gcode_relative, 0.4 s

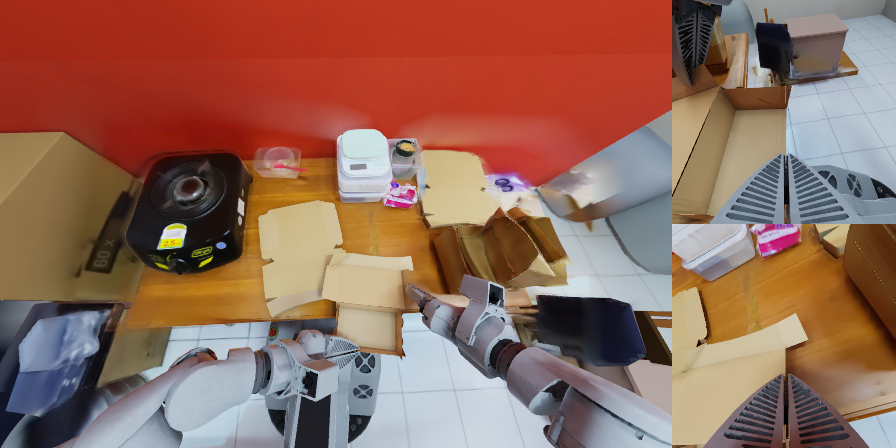R 335 -242 92, 45 22 -87, -18 -93 -32, 1. L 182 -93 67, 3 -71 -70, -100 4 -9, 1. Base. Camera 281 -35 633, 39 1 -92, 6 -100 1

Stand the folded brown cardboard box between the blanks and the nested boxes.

T1 G91 G1 X-4.0 Y-3.0 Z-5.8 A-0.3 B0.2 C-0.1 S0.0
T2 G91 G1 X-0.7 Y-2.8 Z-7.6 A0.2 B0.0 C0.0 S0.0
